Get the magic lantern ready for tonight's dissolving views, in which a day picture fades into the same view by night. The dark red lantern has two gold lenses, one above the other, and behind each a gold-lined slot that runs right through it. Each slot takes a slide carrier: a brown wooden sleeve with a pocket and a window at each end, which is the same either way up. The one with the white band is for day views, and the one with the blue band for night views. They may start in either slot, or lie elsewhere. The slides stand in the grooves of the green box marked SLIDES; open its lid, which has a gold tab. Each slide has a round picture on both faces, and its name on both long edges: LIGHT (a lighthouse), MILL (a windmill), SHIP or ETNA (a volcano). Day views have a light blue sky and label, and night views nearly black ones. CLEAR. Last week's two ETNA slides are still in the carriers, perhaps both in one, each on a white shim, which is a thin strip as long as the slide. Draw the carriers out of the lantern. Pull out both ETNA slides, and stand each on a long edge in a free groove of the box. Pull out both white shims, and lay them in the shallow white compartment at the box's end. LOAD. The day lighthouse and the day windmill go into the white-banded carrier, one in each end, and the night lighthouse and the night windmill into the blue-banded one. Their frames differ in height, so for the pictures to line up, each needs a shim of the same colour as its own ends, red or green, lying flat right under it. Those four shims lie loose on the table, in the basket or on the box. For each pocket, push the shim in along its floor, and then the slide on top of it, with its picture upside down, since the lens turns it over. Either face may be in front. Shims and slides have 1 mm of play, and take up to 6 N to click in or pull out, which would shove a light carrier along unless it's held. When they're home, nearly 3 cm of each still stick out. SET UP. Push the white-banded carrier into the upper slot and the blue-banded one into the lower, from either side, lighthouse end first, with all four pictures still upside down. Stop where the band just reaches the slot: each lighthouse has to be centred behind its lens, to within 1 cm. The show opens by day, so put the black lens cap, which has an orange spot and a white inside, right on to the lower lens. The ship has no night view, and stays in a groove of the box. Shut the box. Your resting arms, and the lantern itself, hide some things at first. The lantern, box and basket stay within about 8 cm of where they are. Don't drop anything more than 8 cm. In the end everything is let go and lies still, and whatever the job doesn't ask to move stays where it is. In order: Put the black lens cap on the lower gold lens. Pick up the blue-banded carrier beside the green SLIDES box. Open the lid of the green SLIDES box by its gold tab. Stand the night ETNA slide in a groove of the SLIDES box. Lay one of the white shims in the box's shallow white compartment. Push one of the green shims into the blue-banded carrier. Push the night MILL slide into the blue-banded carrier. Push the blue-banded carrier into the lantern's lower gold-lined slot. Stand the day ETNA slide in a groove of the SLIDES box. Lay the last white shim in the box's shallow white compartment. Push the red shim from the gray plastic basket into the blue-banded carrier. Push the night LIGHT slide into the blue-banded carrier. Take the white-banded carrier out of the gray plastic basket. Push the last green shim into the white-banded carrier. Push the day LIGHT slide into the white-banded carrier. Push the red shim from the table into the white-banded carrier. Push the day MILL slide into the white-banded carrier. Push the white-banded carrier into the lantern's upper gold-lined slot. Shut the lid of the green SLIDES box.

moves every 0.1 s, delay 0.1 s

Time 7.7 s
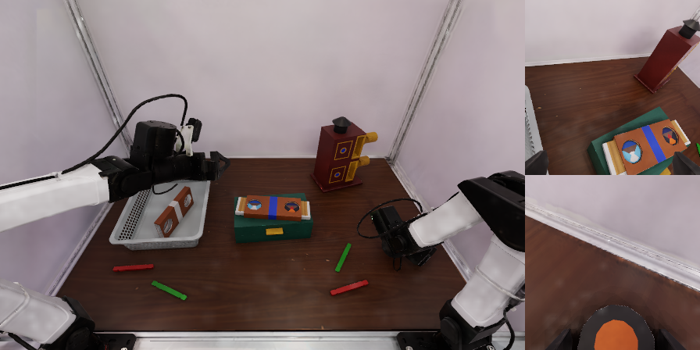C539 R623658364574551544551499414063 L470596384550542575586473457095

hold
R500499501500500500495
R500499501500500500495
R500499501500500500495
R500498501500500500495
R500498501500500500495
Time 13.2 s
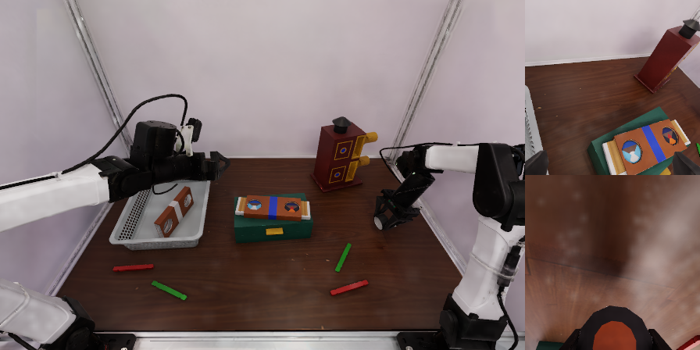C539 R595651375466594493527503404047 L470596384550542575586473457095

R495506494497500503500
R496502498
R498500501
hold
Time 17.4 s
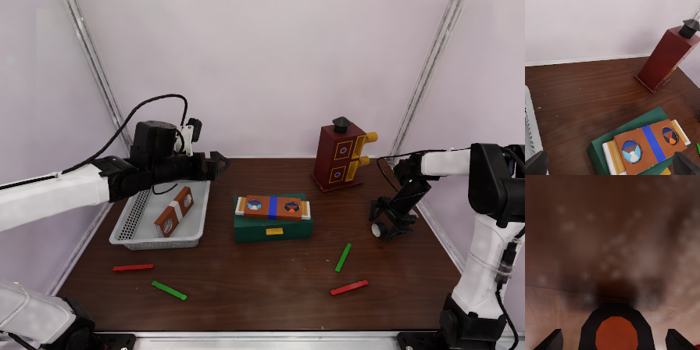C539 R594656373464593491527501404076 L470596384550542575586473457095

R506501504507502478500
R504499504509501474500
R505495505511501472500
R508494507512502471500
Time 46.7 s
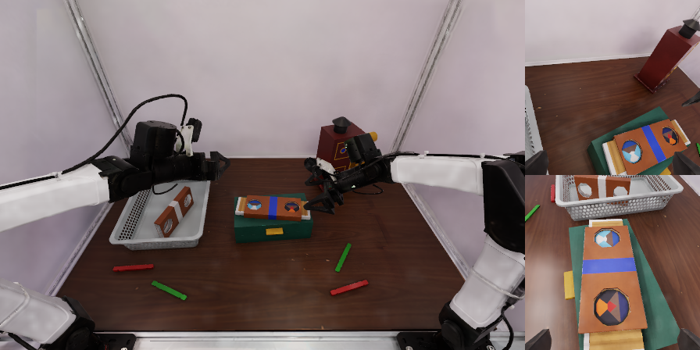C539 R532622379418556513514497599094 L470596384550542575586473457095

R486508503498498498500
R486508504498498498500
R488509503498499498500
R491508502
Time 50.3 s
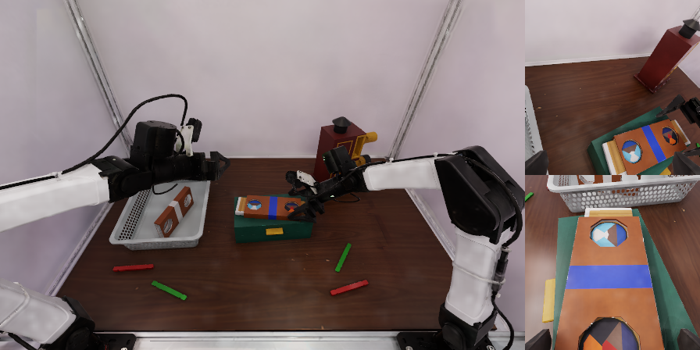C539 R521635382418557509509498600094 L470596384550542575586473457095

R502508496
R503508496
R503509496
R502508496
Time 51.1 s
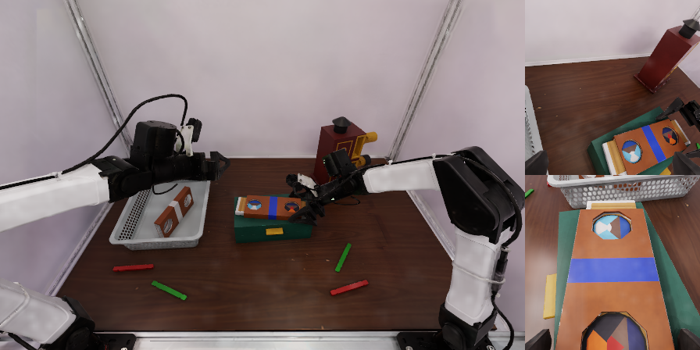C539 R522637381419558508509499600094 L470596384550542575586473457095

R500500500500500500460
R501500500500500500460
R501501500500500500460
R501500500500500500460
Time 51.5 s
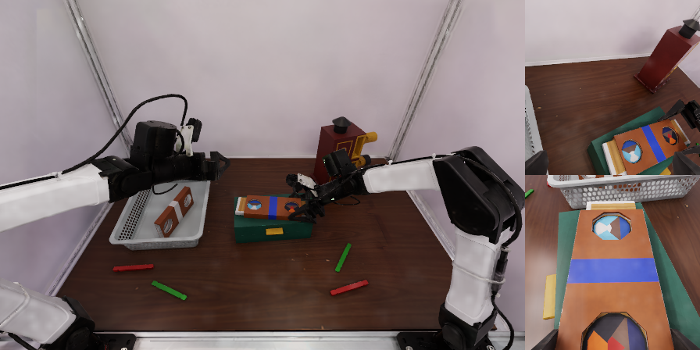C539 R522637381419558508509499600079 L470596384550542575586473457095

R501500500500500500460
R501500500500500500460
R503487496497500498490
R505475492495500497490
R506460493494501497490
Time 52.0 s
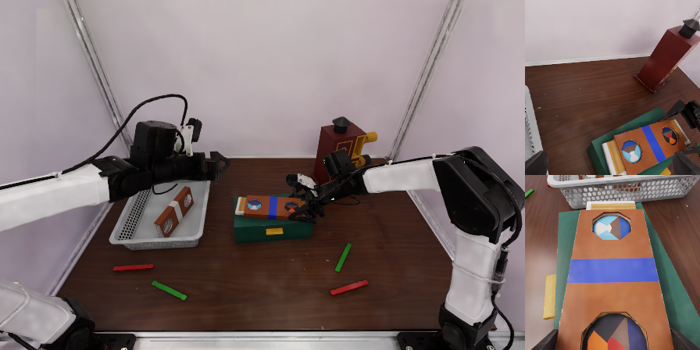C539 R522637381419558508509500600079 L470596384550542575586473457095

R506447494495501497490
R505447496
R507439504502503502490 L505503496502500505495
R510433511505505504490 L509507492503501510495
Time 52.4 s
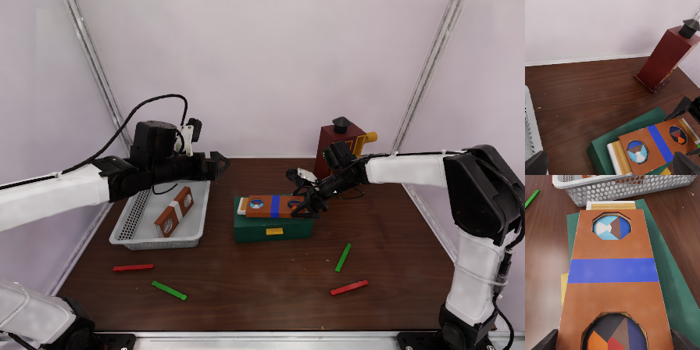C539 R524631379423564504511507599079 L470596384550542575586473457093

R512428516506506505490 L513510490505501515500
R515422521507508506490 L513514489506501519495
R519421522507509506490 L510516491506499521495
R520425519506509505490 L508516493506499521500
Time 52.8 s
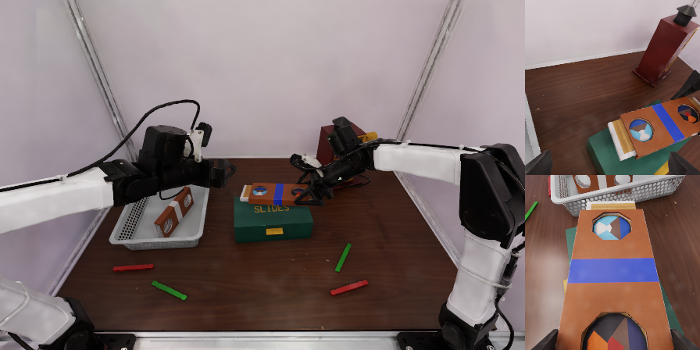C539 R527619384424564510518506598079 L476598380548545576587486453086

R521426517506509505490 L508515493506498522495
R521426516505509504490 L508512493507498522495
R521427514505509504490 L508510493508498521500
R521426514506509504490 L508508494508498520494
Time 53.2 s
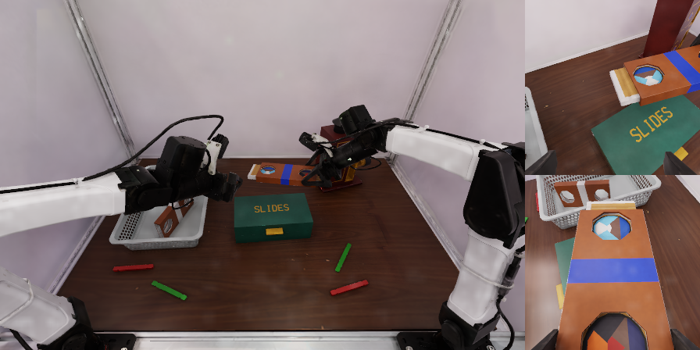C539 R533606390425564517527505596079 L481603376541549577587505451081

R520430514506509505490 L506508495508498520495
R521433514505509504490 L507508495508498521500
R515448510505506504490 L503505497506498516500
R515451512505506504490 L503505497506498516495
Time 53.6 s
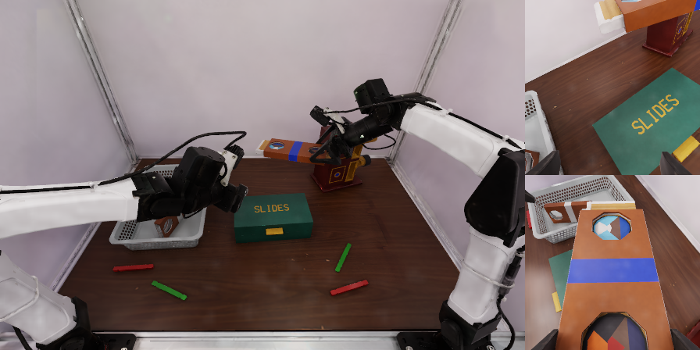C539 R539590395426561527535501594079 L484607373534550580584522451076

R515456513504506503490 L504506496506498516495
R517449517504508503490 L507508495507498518500
R515452515505507503490 L506507495506499516500
R511462507505504503490 L507511493507499519495
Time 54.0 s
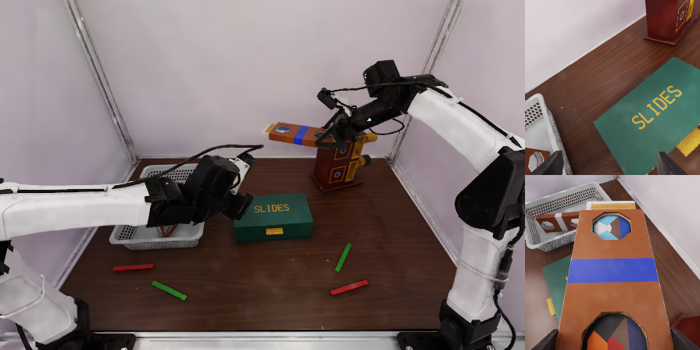C539 R542581401428561533541500591079 L488610370528550582580535451071

R507476499503502503490 L509512492509498522495
R503484497502501503490 L514516488510499526492
R502483499503501503490 L516521485511499529494
R502482500504500503490 L513522487511498530492
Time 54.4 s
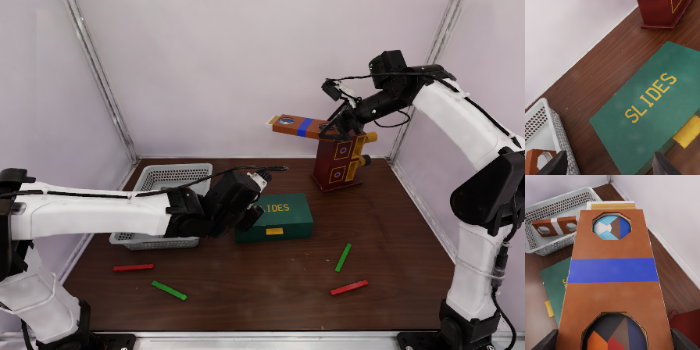C539 R543579400428561533542501591079 L493616365521549584570553452062

R502482500504500503490 L511521488512498530495
R502482501505500503490 L511521488513498530492
R501483501505500503490 L510521487513498531494
R500486500504499503490 L510522487513498531492
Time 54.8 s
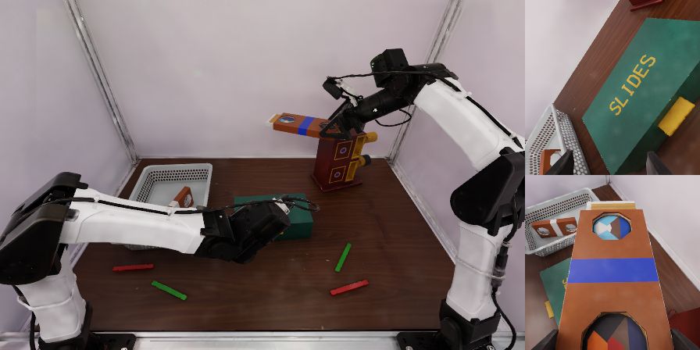C539 R544578401428561534543501590079 L500624360511546588553573456052

R499488499503499502490 L510523487513498531495
R498489499503499502490 L510523487513498531492
R498492498502499502490 L509523487514499531495
R498498498 L503513491511498524500
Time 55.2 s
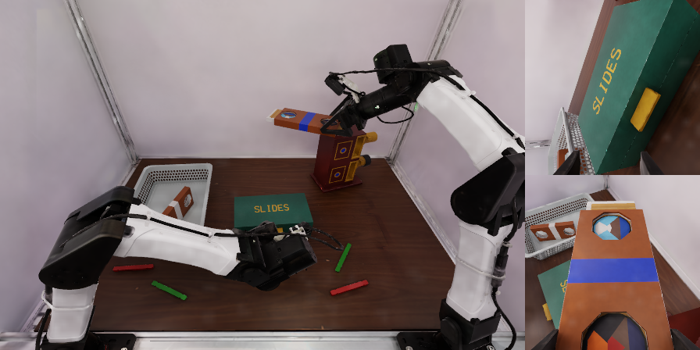C539 R544575401428559536543499590079 L507634355502539592532587462043

R499499498 L501510492512498524495
R499500498 L501506494512498523495
L503505494513498522500
L499508499510499519500
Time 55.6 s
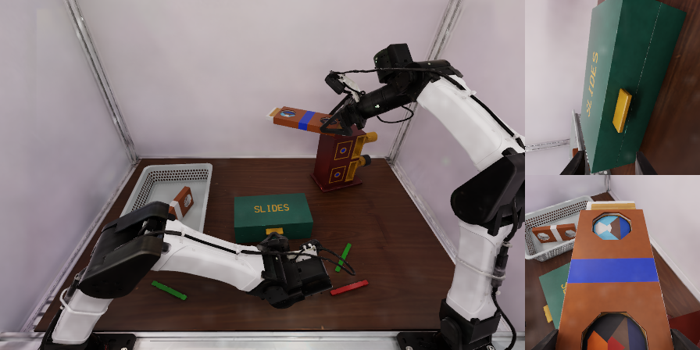C539 R544575401427558536543499590079 L510639353497532595516594469039

R500501498 L494506505508499516500
R500501498 L493501510507499512500
R500499498 L495499511506499509500
R500499498 L494502512506498508500
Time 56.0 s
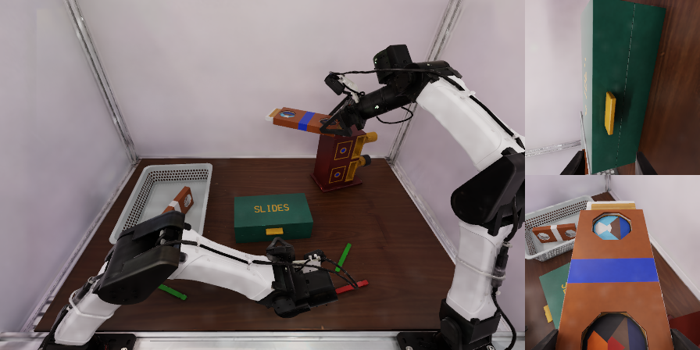C539 R544575401427558535543499590079 L512641352497529596508595471039

L492505513505498509500
L491508513505497509500
L491507512505498509500
L490506509504498508500
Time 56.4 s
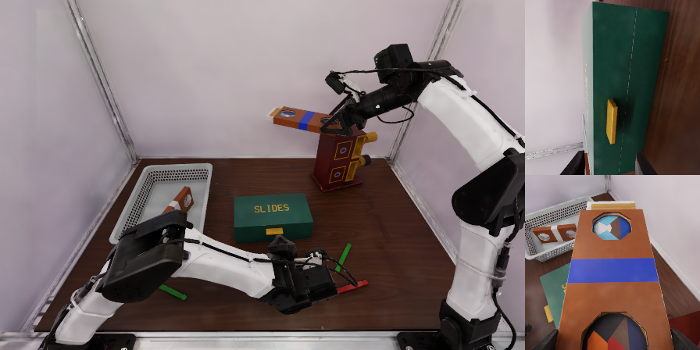C539 R544575401427558536543499590079 L513642355496529596506596472039

L490504507504498508500
L490503506504497507500
L489503505504497507500
L489503505504497507500
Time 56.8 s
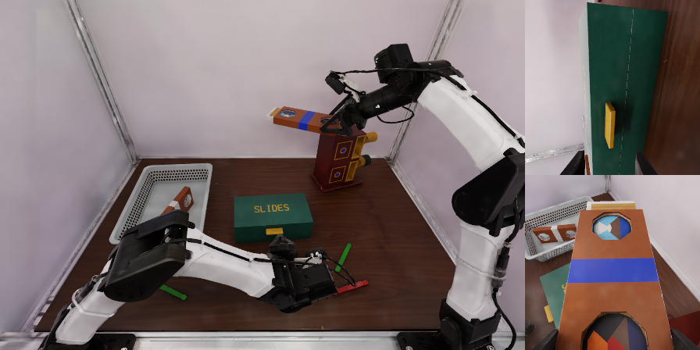C539 R544575401427558536543499590079 L513642355496528596505596472039

L489502505504497506500
L490501505504497506500
L492501503502498505500
L494501501501499504500
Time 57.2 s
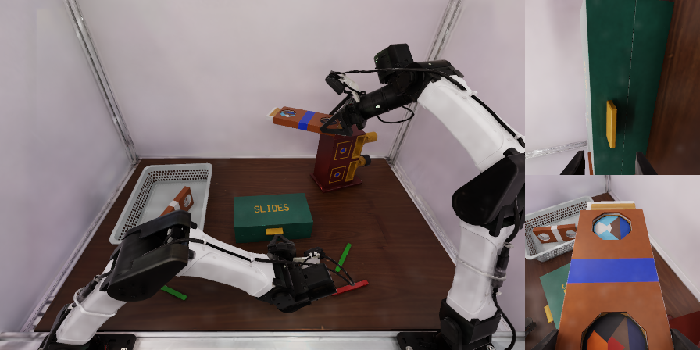C539 R544575401427558536543499590079 L511643357493525597502597475039

L497501499
hold
hold
hold
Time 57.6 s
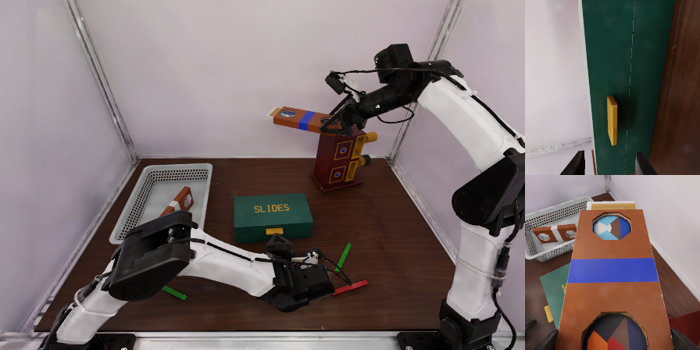C539 R544575401427558536543499590079 L510643357492524597500597476039

hold
hold
L503502508500501499500
L506503516500502498500
L505503522
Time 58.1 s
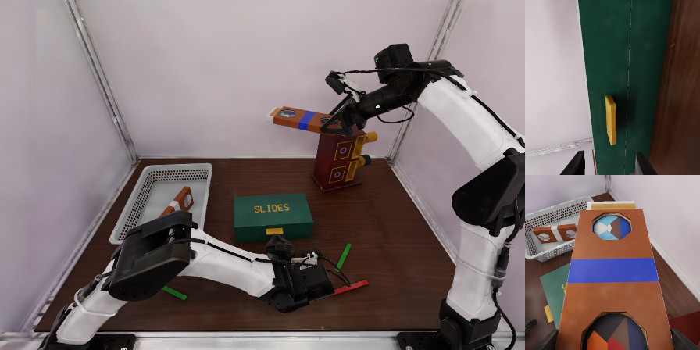C539 R544575401427558536543499590079 L509644357492524597498597476039

L505500525500501496500
L505499524500501496500
L506498521499502496500
L506499514498502496500
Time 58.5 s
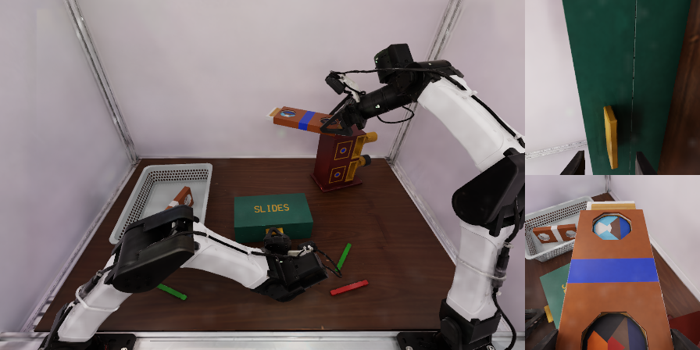C539 R544575401427558536543499590079 L507644365490522597497597477039

L506500508498502496500
L507494504498502496500
L507489503497503497500
L507482503497503497500
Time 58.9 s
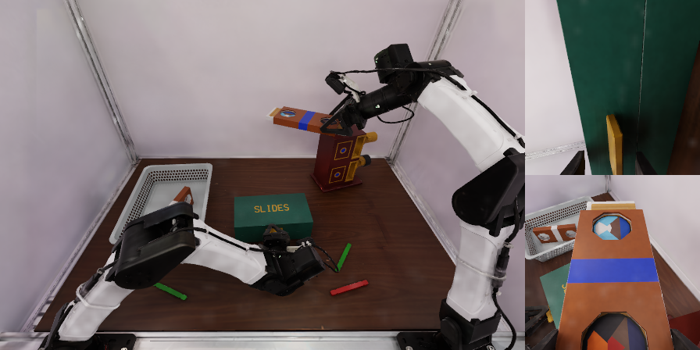C539 R544575401427558535543499590079 L507644367489522597496597477039

L506475504497503497500
L506464507498503496500
L507454509498502494500
L508444513499502492500
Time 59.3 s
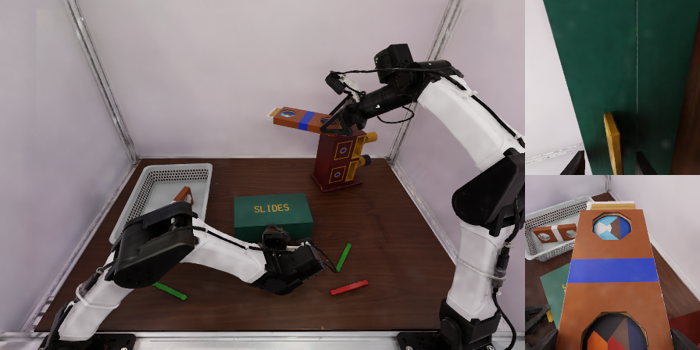C539 R544575400427558535543499590079 L506643368489523597491597476039

L510440515499503492500
L510438519499503491500
L509437523500503491500
L509438526500503491500
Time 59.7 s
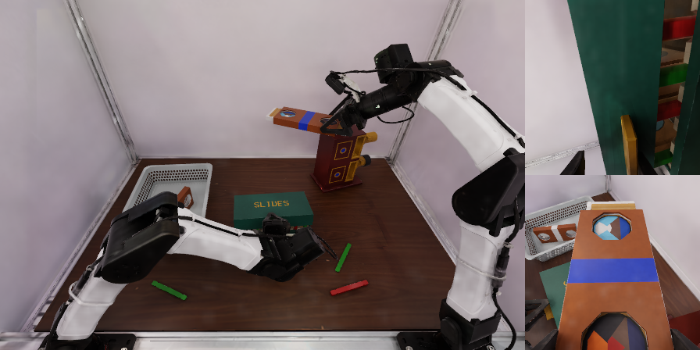C539 R544575400427558535543499590079 L506633372489524596490596475039

L508440528500503491500
L508443532500503490500
L507447535500503490500
L506451537500504490500
